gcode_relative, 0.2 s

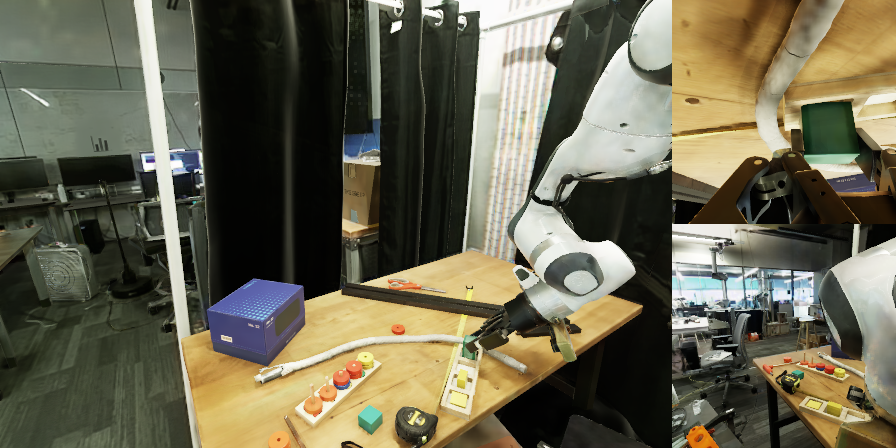R 407 -205 43, 65 28 -71, -28 95 11, 37. Camera 137 472 527, 70 -66 -27, -70 -72 -5

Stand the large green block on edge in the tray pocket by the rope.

G91 G1 X0.6 Y-0.8 Z-0.6 A0.0 B0.0 C0.0 S0.0
